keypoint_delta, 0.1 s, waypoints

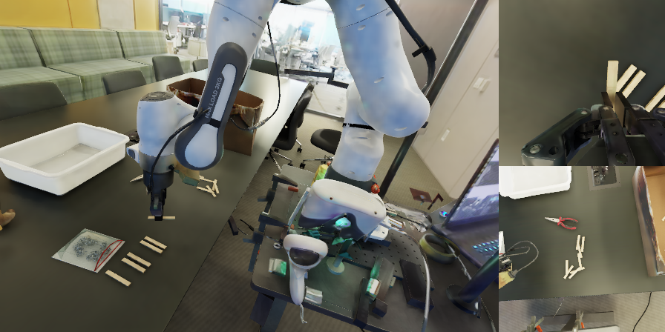R -177 513 522, 0 100 -2, 18 -2 -98, 9. Camera 599, 8 51 86, 99 -16 0

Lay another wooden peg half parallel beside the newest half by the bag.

R471511442505499498494500514
